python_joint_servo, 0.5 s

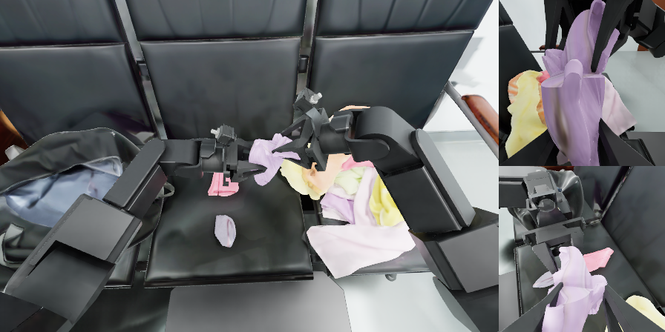R joints -17 22 22 -105 -47 38 62, 489 -40 327, 28 78 -56, 94 -34 -1, 40. L joints 21 -18 -27 77 21 -68 -3, 483 -8 269, 1 -99 -13, -100 -1 -1, 32. Torso joints 140. Base. Camera 219 24 695, 51 0 -86, 0 -100 0
right.servo_j([-0.298, 0.382, 0.387, -1.841, -0.822, 0.668, 1.086])
right.gripper.move(0.040)
left.servo_j([0.372, -0.309, -0.476, 1.337, 0.369, -1.195, -0.060])
left.gripper.move(0.032)
torso.move(0.140)
base.move(0.000, 0.000, 0.000)

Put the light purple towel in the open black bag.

right.servo_j([-0.301, 0.382, 0.387, -1.842, -0.822, 0.666, 1.090])
right.gripper.move(0.000)
left.servo_j([0.371, -0.294, -0.479, 1.332, 0.365, -1.197, -0.049])
left.gripper.move(0.000)
